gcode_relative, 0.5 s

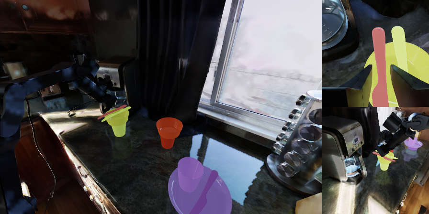R 431 183 175, 62 0 -78, 1 -100 0, 21. Camera 139 -385 478, 68 57 -47, 65 -76 2

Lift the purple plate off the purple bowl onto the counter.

G91 G1 X4.5 Y-12.1 Z0.9 A0.9 B0.3 C-1.9 S21.2
